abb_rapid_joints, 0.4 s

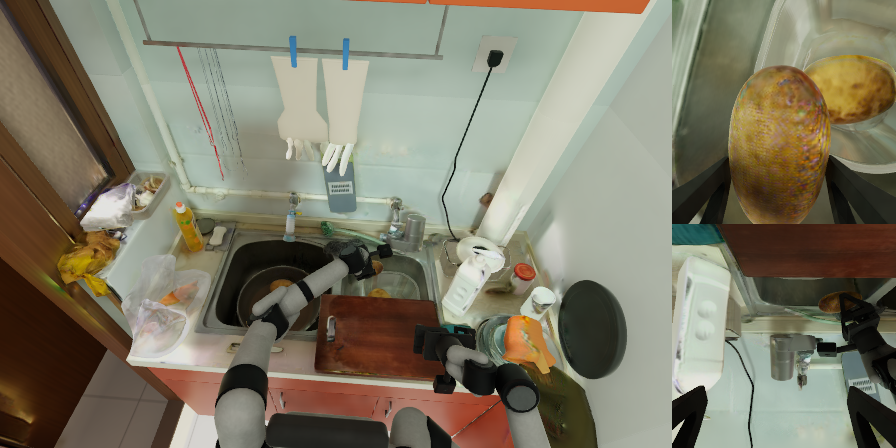R joints 41 71 119 -142 18 -69 -82, 276 -250 420, 78 1 -63, 0 100 0, 89. L joints -58 0 -47 -72 -3 62 -49, 584 -93 226, 30 -31 -90, -93 -31 -20, 58. Camera -108 -6 1189, 68 3 -73, 6 -100 2
T_ROB_R: MoveAbsJ [40.6,71.1,118.7,-141.6,18.2,-68.9,-82.3], vmax, fine, tool0;
T_ROB_R: g_MoveTo 89.4;
T_ROB_L: MoveAbsJ [-57.9,-0.1,-47.4,-72.1,-3.0,61.6,-49.5], vmax, fine, tool0;
T_ROB_L: g_MoveTo 58.2;

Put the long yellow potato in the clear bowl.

T_ROB_L: MoveAbsJ [-51.1,-17.5,-42.7,-48.8,-13.6,52.2,-44.2], vmax, fine, tool0;
T_ROB_L: g_MoveTo 47.2;
